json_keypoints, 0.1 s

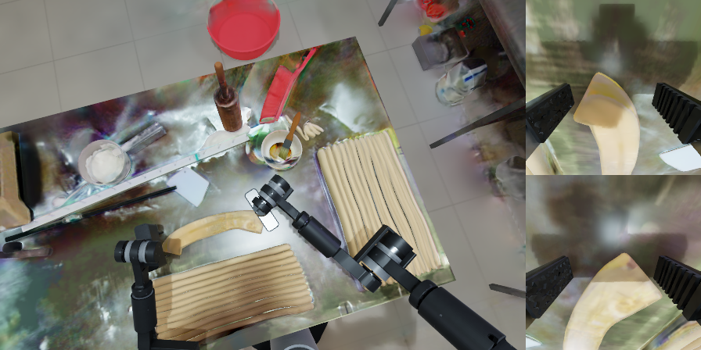R 537 -27 24, -1 0 -100, -95 -30 1, 80. L 527 349 28, 0 -1 -100, 100 5 0, 80. Camera 478 -13 1051, 19 -5 -98, -28 -96 0
{"right": {"points": [538.4, -27.1, 144.4, 585.1, -12.3, 23.9, 489.7, -42.3, 24.8]}, "left": {"points": [526.3, 349.8, 148.3, 576.8, 351.9, 28.5, 476.9, 346.6, 28.1]}}

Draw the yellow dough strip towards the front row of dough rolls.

{"right": {"points": [538.7, -28.1, 142.5, 585.8, -13.4, 22.2, 490.4, -43.5, 22.8]}, "left": {"points": [526.1, 348.9, 145.4, 576.0, 350.9, 25.4, 476.1, 346.0, 25.4]}}
